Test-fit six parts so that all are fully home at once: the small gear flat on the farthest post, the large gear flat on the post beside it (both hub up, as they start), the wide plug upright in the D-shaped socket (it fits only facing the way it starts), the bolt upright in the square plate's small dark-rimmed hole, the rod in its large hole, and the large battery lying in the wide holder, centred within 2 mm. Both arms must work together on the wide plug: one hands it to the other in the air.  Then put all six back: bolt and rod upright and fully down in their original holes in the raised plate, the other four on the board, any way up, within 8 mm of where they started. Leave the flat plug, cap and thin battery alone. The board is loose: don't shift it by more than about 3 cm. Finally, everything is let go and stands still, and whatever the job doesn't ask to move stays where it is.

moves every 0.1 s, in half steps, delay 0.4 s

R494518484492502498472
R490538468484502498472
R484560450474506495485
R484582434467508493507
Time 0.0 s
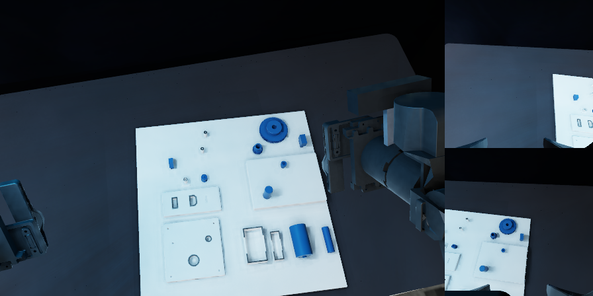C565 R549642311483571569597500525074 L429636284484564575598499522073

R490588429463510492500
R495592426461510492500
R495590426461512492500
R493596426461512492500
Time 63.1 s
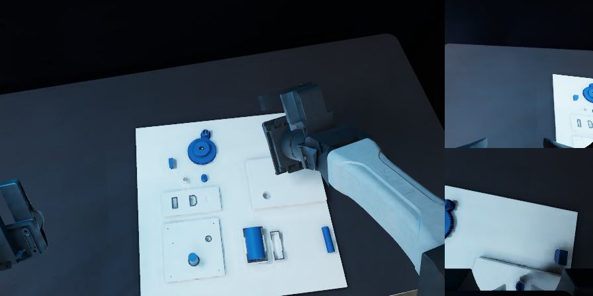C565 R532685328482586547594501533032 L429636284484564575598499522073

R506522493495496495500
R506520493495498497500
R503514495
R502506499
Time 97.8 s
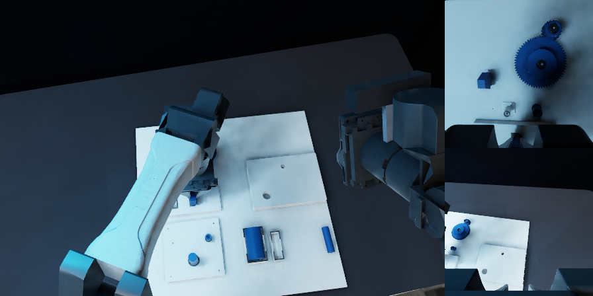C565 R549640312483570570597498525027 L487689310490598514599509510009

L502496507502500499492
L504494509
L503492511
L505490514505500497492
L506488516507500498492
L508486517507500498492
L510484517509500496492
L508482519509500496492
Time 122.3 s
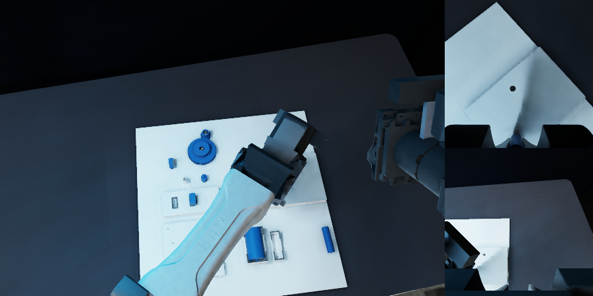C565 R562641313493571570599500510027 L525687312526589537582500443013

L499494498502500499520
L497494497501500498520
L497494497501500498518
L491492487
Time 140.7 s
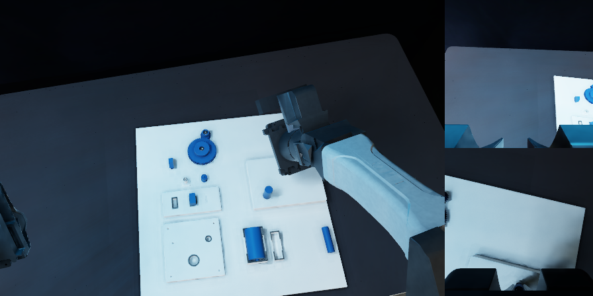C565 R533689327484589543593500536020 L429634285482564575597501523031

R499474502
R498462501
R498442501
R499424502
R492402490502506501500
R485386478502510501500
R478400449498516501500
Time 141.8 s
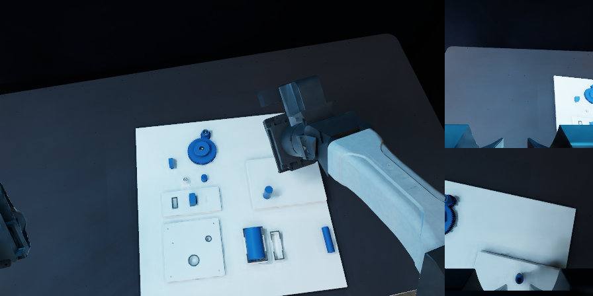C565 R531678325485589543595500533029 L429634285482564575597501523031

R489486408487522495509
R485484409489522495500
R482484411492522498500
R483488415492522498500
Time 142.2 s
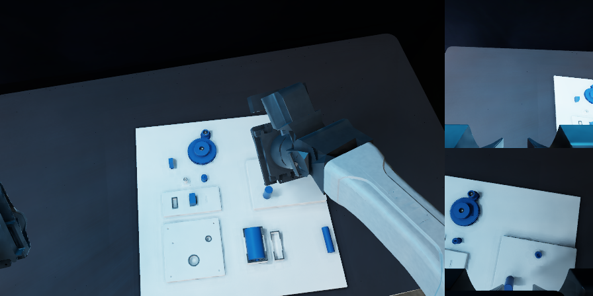C565 R526673313487590541596501527050 L429634285482564575597501523031

R484494413492522498500
R483500417492524498500
R487500430495520497500
R488510443497516497500
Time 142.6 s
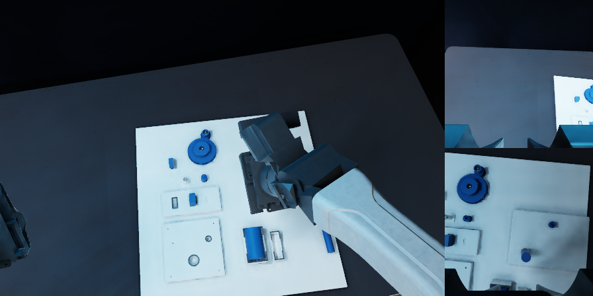C565 R522673302491592537598501521046 L429634285482564575597501523031

R489518456500514500500
R495514472504510501500
R494514492505508503500
R490510516509506506500
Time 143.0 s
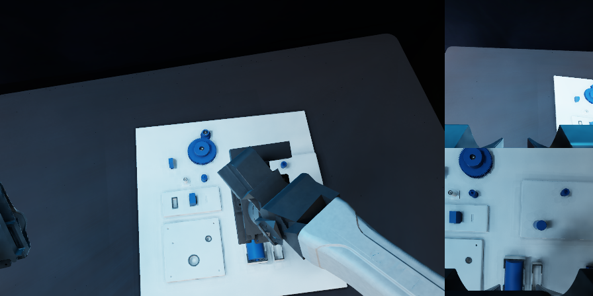C565 R517676288495594533599500514046 L429634285482564575597501523031

R488504522511504507500
R489508520509504504500
R493510519506504502500
R496508515
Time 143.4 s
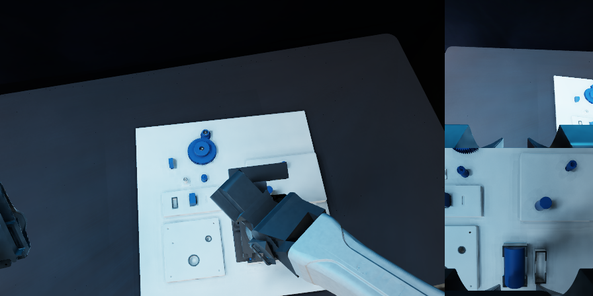C565 R518682284498595531599498512046 L429634285482564575597501523031

R496512514
R499512512
R501514513
R501516513
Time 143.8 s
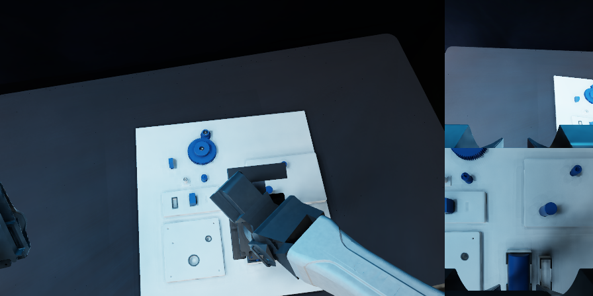C565 R516684285496594533599500512046 L429634285482564575597501523031

R501516511
R499512510
R500506508
R500500508
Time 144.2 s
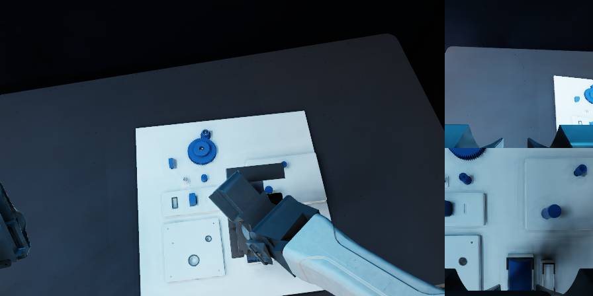C565 R516686286496594533599500511046 L429634285482564575597501523031

R502498509
R502498507
R503498505
R503498505
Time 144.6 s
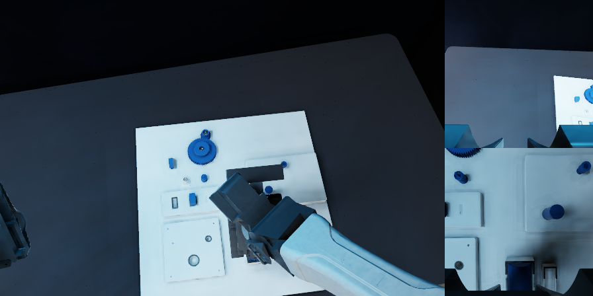C565 R516688286496594533599500511046 L429634285482564575597501523031

R501498504
hold
hold
R498496501
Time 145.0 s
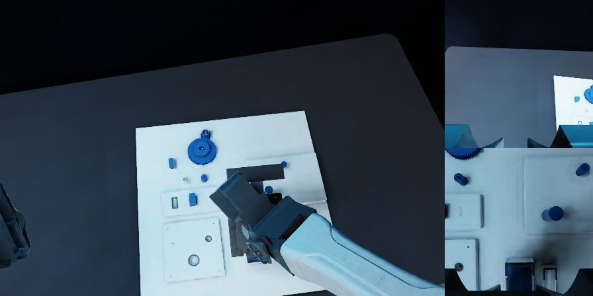C565 R516688287496594534599500511046 L429634285482564575597501523031

R498496501
R498496501
R498496501
R498496501
R498496501
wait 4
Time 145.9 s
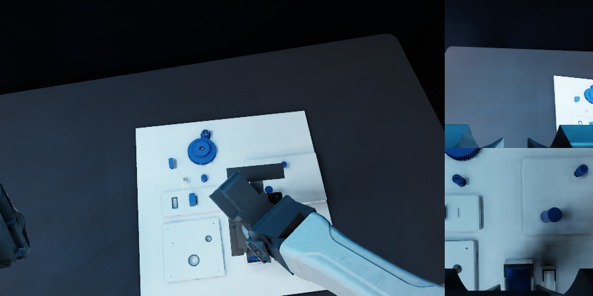C565 R516688287497594534599500510046 L429634285482564575597501523031

hold
hold
hold
R500500500500500500470
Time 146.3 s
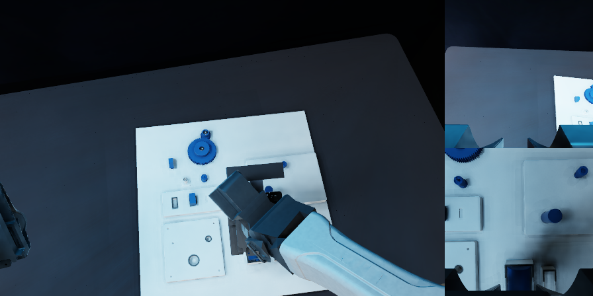C565 R516688287497594534599500510046 L429634285482564575597501523031

R500500500500500500470
R500500500500500500483
R498500499499498502489
R498500499499498502489
R498500499499498502489
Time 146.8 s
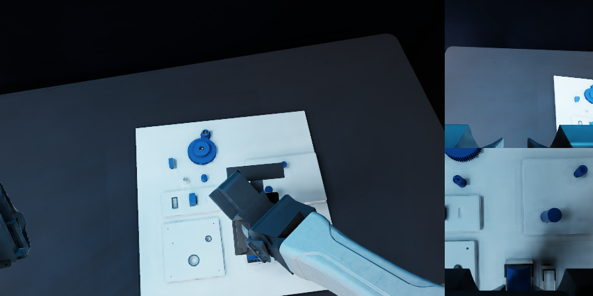C565 R516688287497594534600499510028 L429634285482564575597501523031

R498496501
R498492501502500501490
R498488501
R498484501
R498480501
R499478502
R499476502
R499474502
R499472502
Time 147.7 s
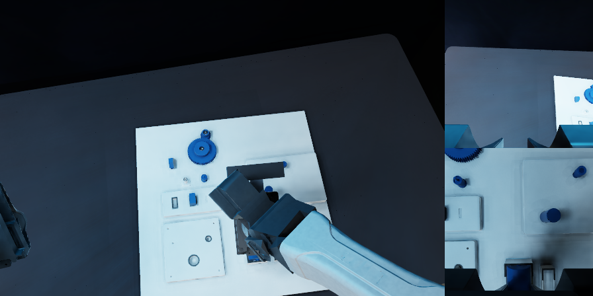C565 R516687287497594534600499510028 L429634285482564575597501523031

R500468500
R500462500
R500454500
R500448500
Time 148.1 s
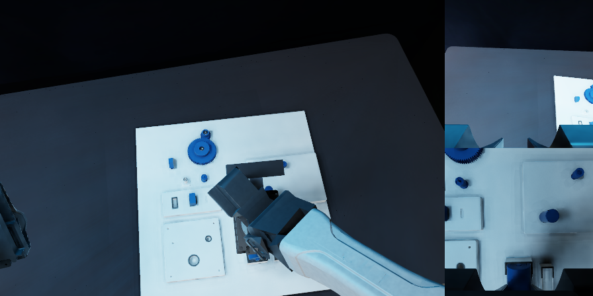C565 R516686287498594533600499510028 L429634285482564575597501523031

R500446500
R529450499503498503490
R560456501
R587470500500494500490
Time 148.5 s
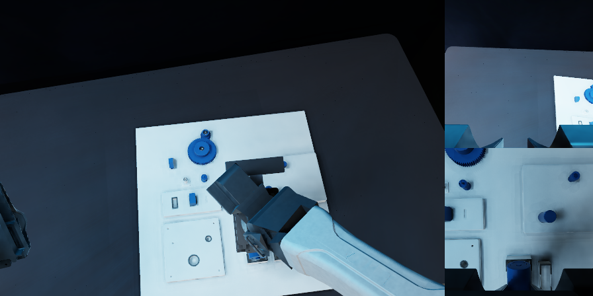C565 R516682288498594533600499510028 L429634285482564575597501523031

R599488495499490498490
R588506486495486495490
R572524484495484495490
R559532489499482498490
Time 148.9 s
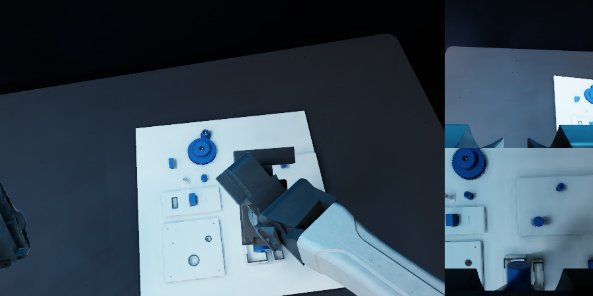C565 R521674291496593536600502507028 L429634285482564575597501523031

R548534492500484500490
R525532498504486501490
R505528505507486504490
R494524507509488504490
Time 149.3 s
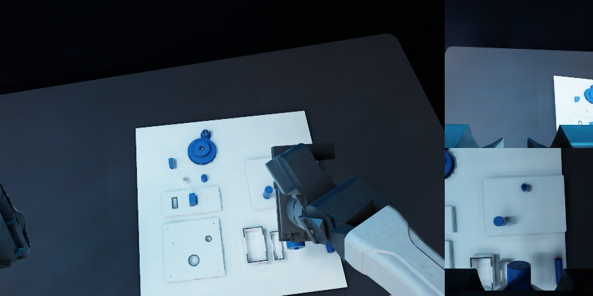C565 R535677289498595533600499509028 L429634285482564575597501523031

R494522507507490504490
R495518505507492504490
R495520505505494503490
R496522501504494501490
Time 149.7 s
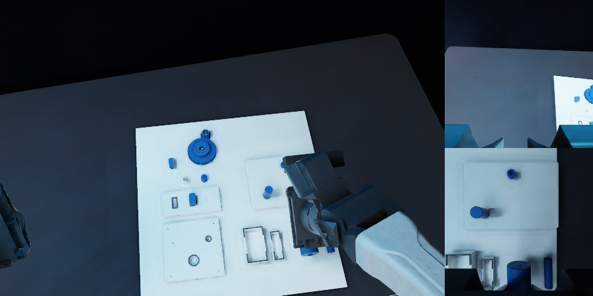C565 R539682289497595531599499512028 L429634285482564575597501523031

R498524499
R498524499
R499522498
R499516496
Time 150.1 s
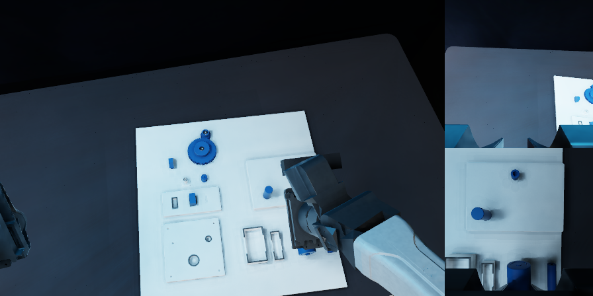C565 R539684289496594533599500513028 L429634285482564575597501523031

R499512496
R499512496
R500512494
R500512494
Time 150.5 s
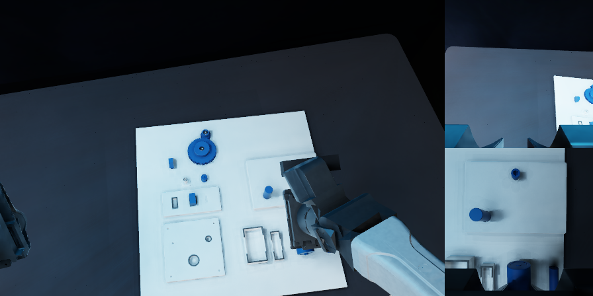C565 R539686290496594534599500513028 L429634285482564575597501523031

R502510494
R501504498
hold
hold
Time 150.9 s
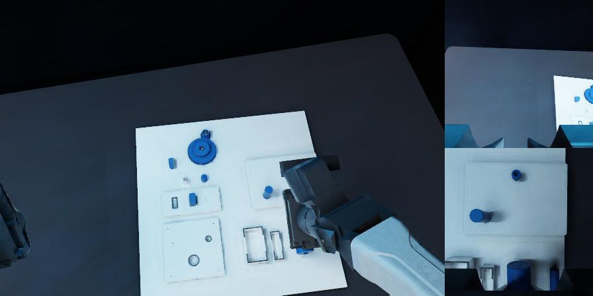C565 R539687290495594534599500514028 L429634285482564575597501523031

hold
hold
hold
R501502498
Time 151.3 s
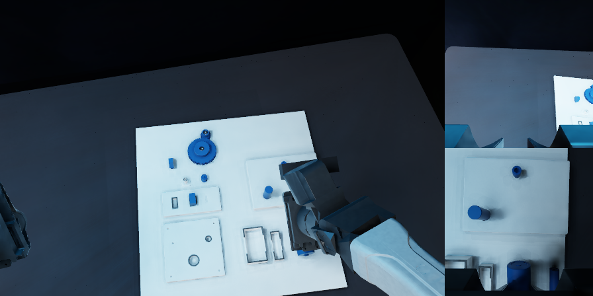C565 R539687290495594534599499515028 L429634285482564575597501523031

R502504501
R502504501500500500519
R502502501500500500519
R499500502500500500516
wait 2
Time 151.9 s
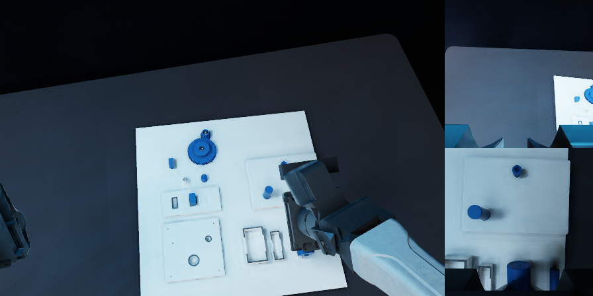C565 R539687289495594534599499515030 L429634285482564575597501523031

hold
hold
R500486500
R500474500
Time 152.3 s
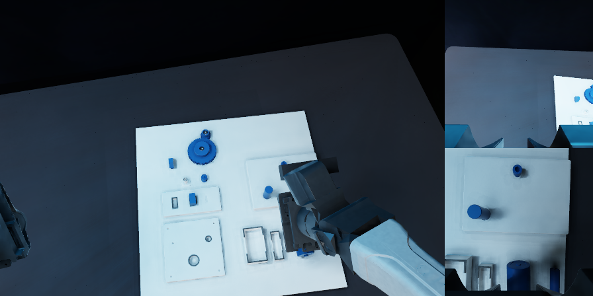C565 R539688289495594534599499516046 L429634285482564575597501523031

R500454500
R499436502
R473428509
R448428509506502502500
R451446504
R446470502502506501500
R445486504499510498500
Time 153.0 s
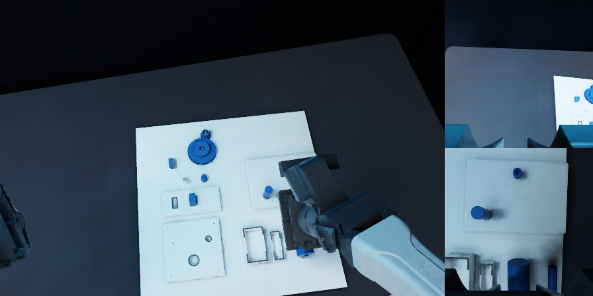C565 R538682290495594534599499516046 L429634285482564575597501523031

R437490510499512496500
R423484517502512499500
R420482520506512502500
R428484522506514502500
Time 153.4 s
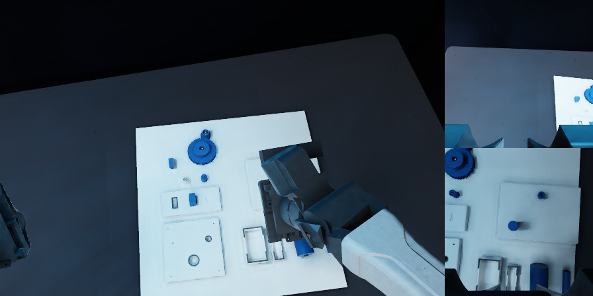C565 R528676292493593536598501519046 L429634285482564575597501523031

R428490520506514500482
R426494522506512500482
R426494522506512500493
R425498524506512500508
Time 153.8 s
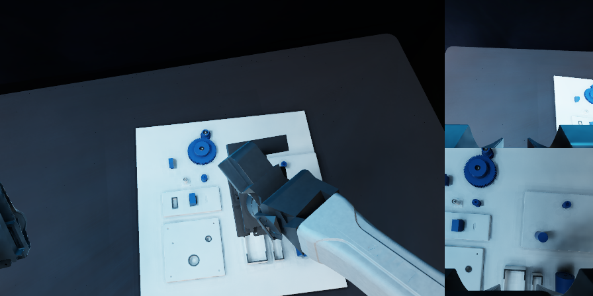C565 R514676295492592538598501518046 L429634285482564575597501523031

R429500525504512499500
R436502524504512499500
R449506522502510499500
R462508517502510499500
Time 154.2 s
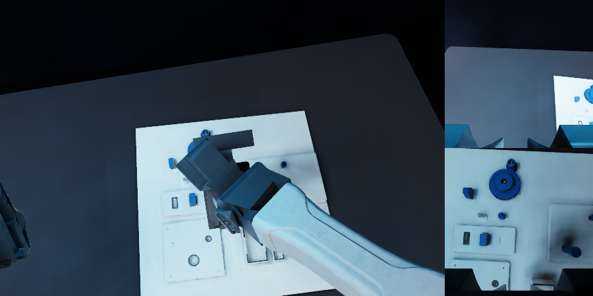C565 R502676298492591540599501517029 L429634285482564575597501523031

R471508515501508498500
R476506512501508498500
R483502510501506498500
R492502508501506498500
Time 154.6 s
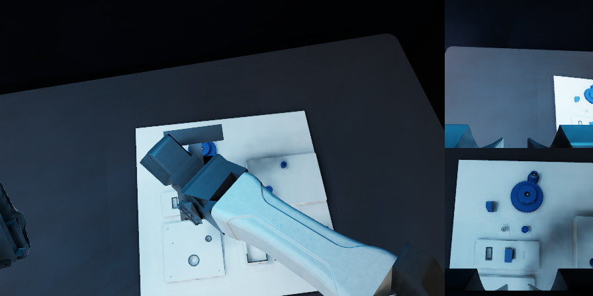C565 R490679303493591542599501515027 L429634285482564575597501523031

R496504507
R498508508
R497510512
R496510514
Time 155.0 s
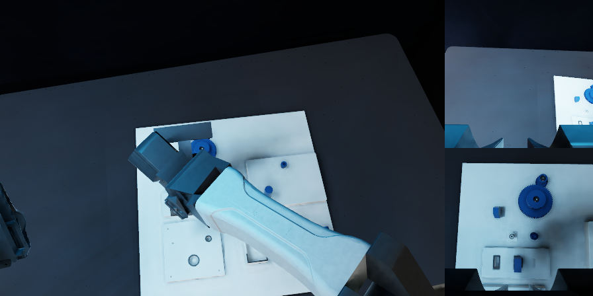C565 R487681304493591541599501514027 L429634285482564575597501523031

R496508515504504501500
R494500515506504502500
R493496513506504502500
R495496511
